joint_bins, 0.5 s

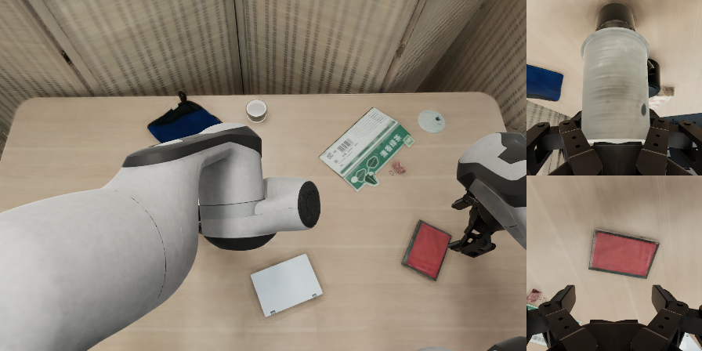R joints -70 -14 46 -154 32 136 11, 356 -387 134, 3 21 -98, -96 28 3, 85. L joints -19 0 -14 -148 55 119 -8, 397 166 146, 26 69 -68, -94 35 0, 52. Camera 121 -3 880, 42 2 -91, 2 -100 -2

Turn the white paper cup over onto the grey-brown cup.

111 145 144 140 80 122 188 255 127 130 127 127 136 123 121 156
